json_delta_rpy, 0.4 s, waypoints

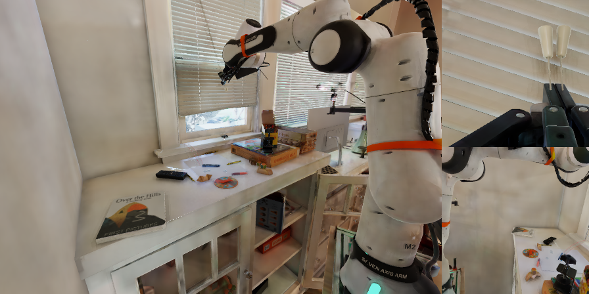R 719 -355 408, 70 -39 -60, 27 92 -29, 3. Camera 127 530 344, 55 -79 -29, -82 -57 -2

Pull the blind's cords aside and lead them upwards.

{"arm": {"position": {"x": 25.1, "y": 58.0, "z": 91.7}, "rotation": {"roll": 2.6, "pitch": -4.3, "yaw": 4.5}, "grip": 0.00}}
